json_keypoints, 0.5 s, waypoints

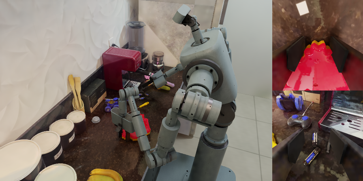R 411 -261 62, 75 40 -53, 47 -88 0, 50. L 359 217 26, 0 0 -100, 96 -30 0, 48. Camera -27 995 948, 31 -77 -56, -93 -37 0
{"right": {"points": [321.2, -308.4, 126.2, 394.1, -229.5, 62.3, 427.5, -291.6, 62.5]}, "left": {"points": [360.0, 217.2, 146.2, 392.0, 207.3, 26.0, 327.0, 227.5, 26.4]}}

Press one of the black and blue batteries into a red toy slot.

{"right": {"points": [321.2, -308.4, 126.2, 394.5, -230.1, 62.3, 427.2, -290.9, 62.5]}, "left": {"points": [360.1, 217.2, 141.3, 370.9, 213.8, 21.3, 348.9, 220.6, 21.3]}}
